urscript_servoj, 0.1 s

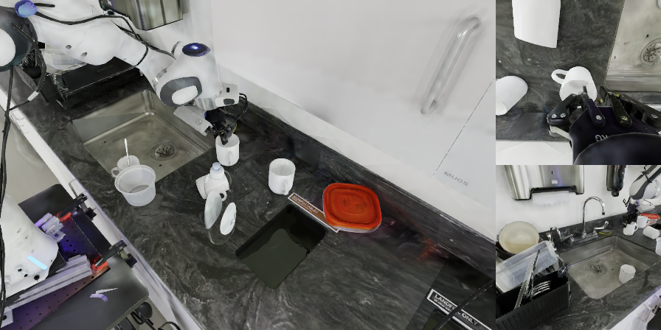R joints -5 20 -6 -117 8 147 -17, 632 -113 222, 18 0 -98, 1 100 0, 32. Camera 102 -749 924, 51 49 -71, 70 -72 1
servoj([-0.0869, 0.3555, -0.1008, -2.0376, 0.1351, 2.5686, -0.3040])
rq_move(157)

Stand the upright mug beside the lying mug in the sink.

servoj([-0.0794, 0.3441, -0.1032, -2.0665, 0.1321, 2.6129, -0.2908])
rq_move(255)
